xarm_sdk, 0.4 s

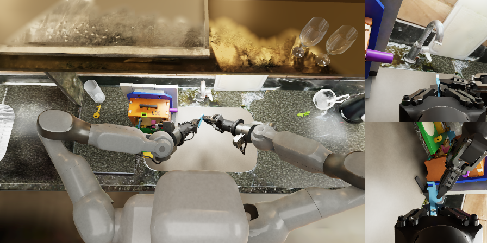R 447 -111 143, 44 71 -56, 41 39 82, 13. L 435 -90 156, 60 -53 -60, -21 -83 52, 6. Camera 50 -5 1217, 33 -1 -94, 1 -100 1
right.set_servo_cartesian([446.6, -110.8, 142.8, 124.1, -6.9, 143.4])
right.set_gripper_position(127)
left.set_servo_cartesian([435.0, -89.6, 155.5, 139.3, -37.7, 13.3])
left.set_gripper_position(53)

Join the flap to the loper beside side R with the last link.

right.set_servo_cartesian([446.6, -110.9, 142.6, 124.0, -7.0, 143.4])
right.set_gripper_position(263)
left.set_servo_cartesian([434.3, -90.7, 156.2, 139.0, -37.7, 13.4])
left.set_gripper_position(0)
